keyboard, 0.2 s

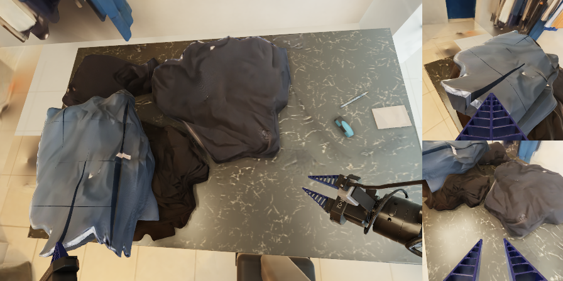R 189 620 59, -73 52 45, 52 0 85, 35. L -474 555 -98, -59 42 69, 65 -27 71, 0. Camera 896, -12 95 29, 99 13 0

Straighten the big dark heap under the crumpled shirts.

L> a15 f8 s20 i3 q2 l2
